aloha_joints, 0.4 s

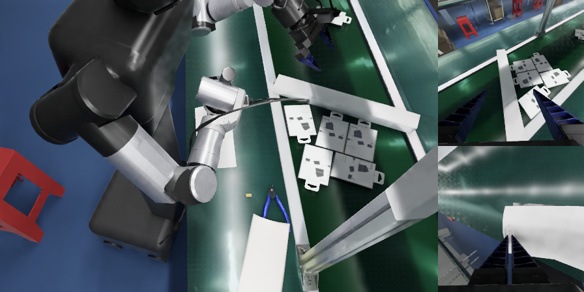R joints -49 -14 73 -106 -53 69 -20, 111 157 56, -19 49 -85, 30 -80 -52, 8. L joints -3 30 24 -127 46 75 102, 437 330 221, 79 -18 -59, -26 -96 -5, 103. Camera 329 -488 951, -15 49 -86, 96 28 0
[-0.050, 0.520, 0.420, -2.216, 0.804, 1.301, 1.783, 1.00, -0.856, -0.248, 1.269, -1.846, -0.924, 1.208, -0.357, 0.08]

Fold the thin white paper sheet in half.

[-0.050, 0.520, 0.420, -2.216, 0.804, 1.301, 1.783, 1.00, -0.829, -0.217, 1.306, -1.755, -0.899, 1.150, -0.399, 0.00]
